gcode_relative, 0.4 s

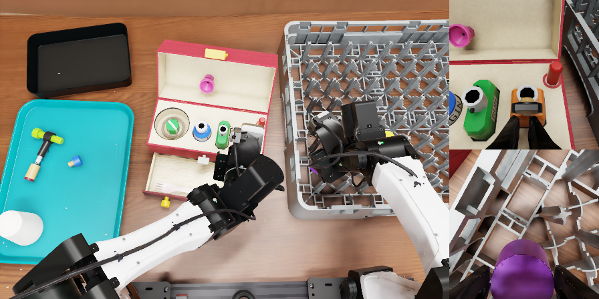R 288 -195 103, 29 17 -94, 49 -87 -1, 43. L 305 -14 155, 83 -13 -54, -18 -98 -3, 6. Camera 32 36 907, 33 -1 -94, -2 -100 1

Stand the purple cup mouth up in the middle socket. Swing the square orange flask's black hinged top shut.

T1 G91 G1 X0.0 Y0.0 Z0.0 A0.0 B0.0 C0.0 S37.8
T2 G91 G1 X8.8 Y-1.9 Z-4.0 A0.3 B0.5 C0.1 S5.2
